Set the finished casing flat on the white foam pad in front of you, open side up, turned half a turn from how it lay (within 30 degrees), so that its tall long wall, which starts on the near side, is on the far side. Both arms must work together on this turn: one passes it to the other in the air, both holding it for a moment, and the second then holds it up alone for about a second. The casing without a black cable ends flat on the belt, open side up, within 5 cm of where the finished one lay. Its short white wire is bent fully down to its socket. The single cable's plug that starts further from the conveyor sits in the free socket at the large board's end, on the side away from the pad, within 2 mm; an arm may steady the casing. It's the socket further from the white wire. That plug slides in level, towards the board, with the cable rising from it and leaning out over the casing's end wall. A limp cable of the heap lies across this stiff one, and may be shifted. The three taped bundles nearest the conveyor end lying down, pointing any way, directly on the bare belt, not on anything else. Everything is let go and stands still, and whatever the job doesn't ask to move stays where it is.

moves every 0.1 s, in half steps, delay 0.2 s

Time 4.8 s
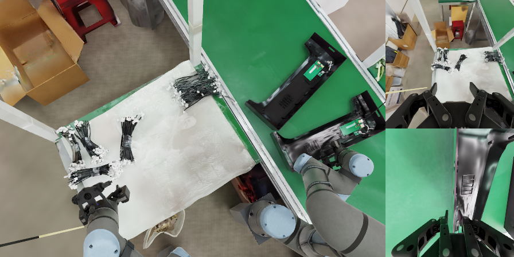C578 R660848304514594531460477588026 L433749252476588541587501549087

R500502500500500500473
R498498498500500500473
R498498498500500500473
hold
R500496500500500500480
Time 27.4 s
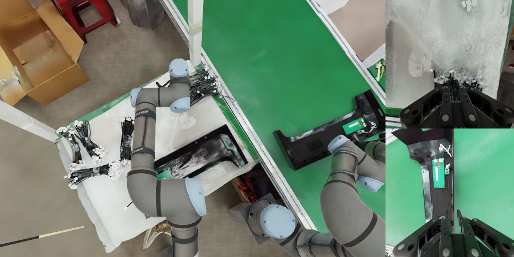C578 R672838308489596524535526410026 L487849366500600500439501579017

R683492615466594499481 L503458484496548502500
R694500626464598499485 L504466478494570504500
R679514617466592499483 L506476471492588505500
R660528606470584498488 L506484467490598505500
R618552577478562498491 L507490463488604505500
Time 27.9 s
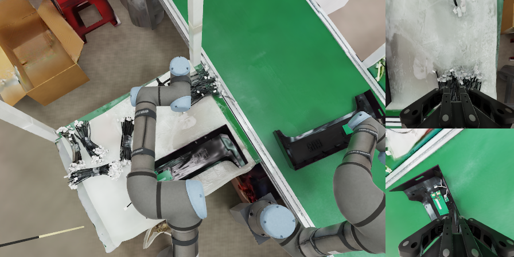C578 R698836324497599510491510401009 L488844365499600498457501590017

R578574552484542499495 L507492463488608505500
R541578533490524499500 L507494461488610505500
R516576521494512500500 L505494462488610505500
R495558514498506500500 L505494462490610505500
R481542513 L505494462490610505500
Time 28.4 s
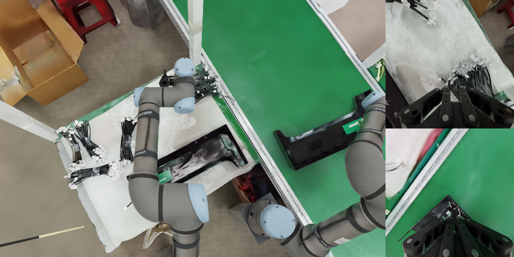C578 R711845333499600501466500406000 L489843359494600494511506599017

R471528512 L507492463490610505500
R465522511 L507492463490610507500
R465516511 L507492463490610507500
R467512510 L507494463488612507500
R475506510 L505494466488612507500
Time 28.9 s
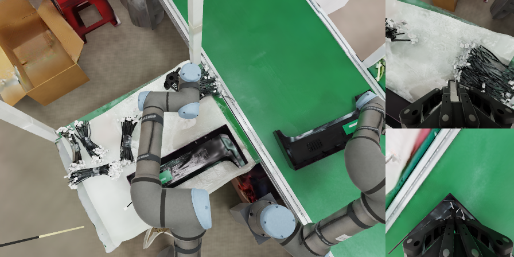C578 R708850335499600500465500406000 L490842354488599494563512577017

R480504507 L505494466488612505500
R486502505 L505494466490608505500
R492502503 L507496465490606505500
R500492500 L506506473492582505500
R506484498 L505516480494560504500
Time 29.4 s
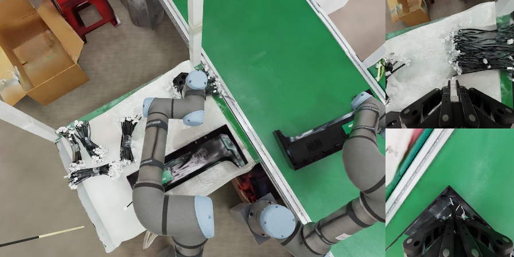C578 R705851336500600501465500406000 L491841348483598497594517529017

R508454495 L501514488496536502500
R508424497 L500512494498520502500
R482402507 L500506496500510500500
R455392517
R443404522
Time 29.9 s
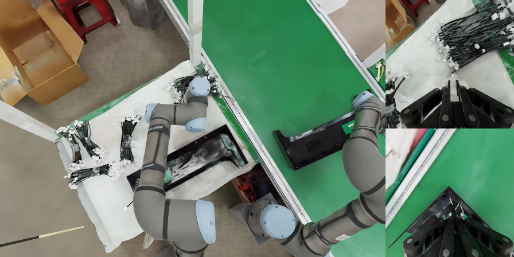C578 R706846336499600500465500406000 L491843346481598499598519504017

R440420525
R453446518
R469468510
R482482505
R490490503
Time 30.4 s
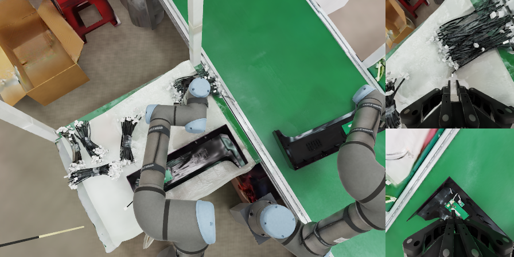C578 R698834339499600500465500406000 L491843346481598500598519503017

R494494500
R498496500
hold
hold
hold
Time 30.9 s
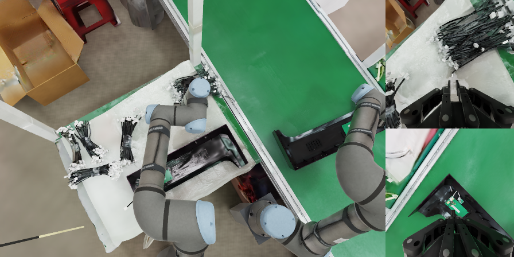C578 R697833339499600500465500406000 L491843346481598500598519503017

hold
L498506502
L496514502
L492532503
L490552503
L488562501
L488566501
L490556501
L492546499
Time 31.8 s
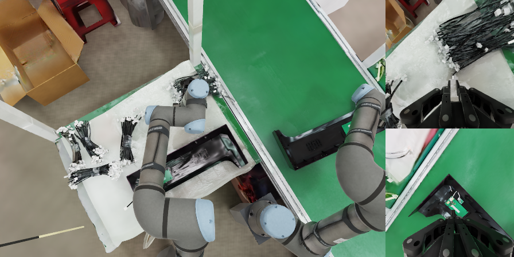C578 R697833339499600500465500406000 L490848346481598500598519504017

L494532498
L498522498
L498514498498500500482
L500510498498500500482
L500508498498500500482
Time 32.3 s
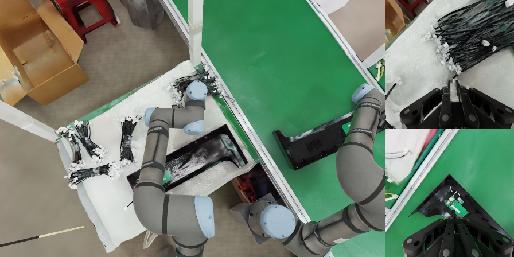C578 R697833339499600501465500406000 L489853347481598500598519504017

L500506498
L500496498500500500495
L502486496500502500495
L512458493500502500495
L519430489
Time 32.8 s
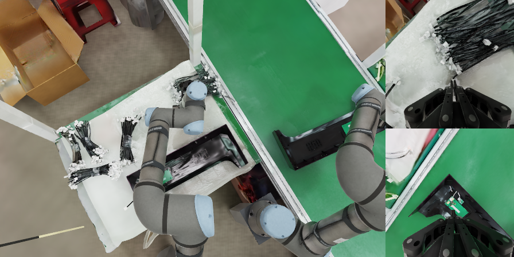C578 R697833339499600501465500406000 L489853346481598499598519504005

L539396483
L557372480
R488496505498500502500 L573362479502498500495
R479494510496502504500 L585358480504498498495
R451484522491504511514 L601372486505494492495
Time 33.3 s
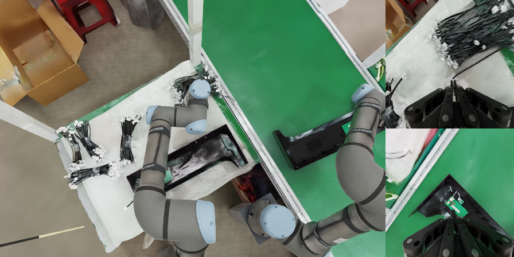C578 R697833339499600501465500406000 L494841344481598499598519503005

R428476533487508517500 L616388491507490485495
R407468543484510523506 L635414504510486475495
R391464550482512525506 L651434513512482469495
R382462555480514530500 L668458522515478461495
R376460557478514530494 L679474529517474457495
